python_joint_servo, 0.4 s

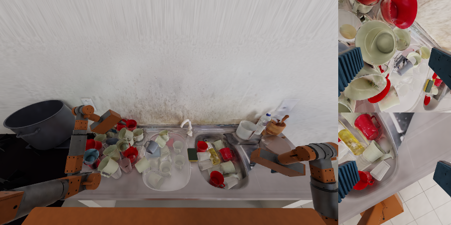R joints 112 -58 -82 -121 27 125 34, 351 -486 311, 30 -17 -94, -50 -87 0, 87. L joints -121 -88 90 -99 -22 103 -39, 612 358 334, 42 -33 -85, 39 -78 49, 78. Torso joints 359. Base. Camera 56 1 925, 77 1 -63, 1 -100 -1
right.servo_j([1.949, -1.006, -1.440, -2.115, 0.469, 2.185, 0.598])
right.gripper.move(0.087)
left.servo_j([-2.109, -1.538, 1.568, -1.721, -0.377, 1.790, -0.684])
left.gripper.move(0.078)
torso.move(0.359)
base.move(0.000, 0.000, 0.000)

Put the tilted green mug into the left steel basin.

right.gripper.move(0.088)
left.servo_j([-2.105, -1.548, 1.581, -1.664, -0.362, 1.732, -0.676])
left.gripper.move(0.029)
base.move(0.000, 0.000, -0.001)
